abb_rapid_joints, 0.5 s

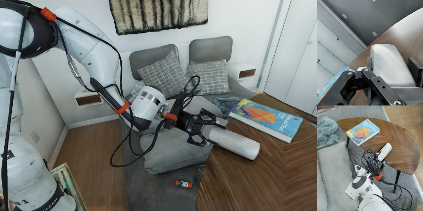R joints 16 17 -29 -129 -103 115 10, 544 -338 28, 22 -97 -9, -73 -11 -67, 59. Camera 137 -508 404, 55 66 -51, 74 -67 -6
MoveAbsJ [15.9,16.9,-29.1,-129.5,-103.4,115.1,10.3], vmax, fine, tool0;
g_MoveTo 58.8;

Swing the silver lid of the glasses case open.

MoveAbsJ [14.5,15.1,-29.6,-131.3,-107.2,115.6,37.0], vmax, fine, tool0;
g_MoveTo 18.6;
